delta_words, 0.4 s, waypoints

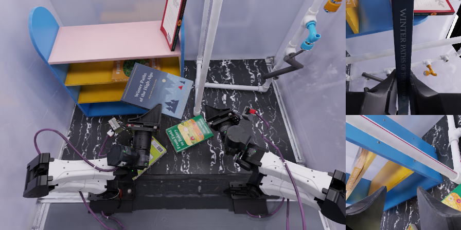R 134 714 443, -13 3 99, 56 82 5, 46. L -67 593 377, 8 -22 97, 5 -97 -22, 16. Camera 963, -2 86 51, 100 3 0

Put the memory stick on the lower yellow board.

R right 49 down 93 away 91 tipnear 15 ccw 1 tipright 29 close 1 L left 8 up 40 near 1 tipnear 1 ccw 11 tipleft 30 close 16
